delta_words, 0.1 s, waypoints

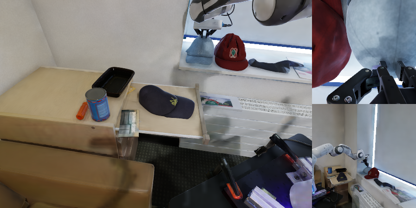R 307 326 998, 19 89 40, -96 9 27, 17. Camera 438, 4 66 75, 100 -6 0

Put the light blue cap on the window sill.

R left 12 down 7 away 4 ccw 2 tipleft 2 close 17
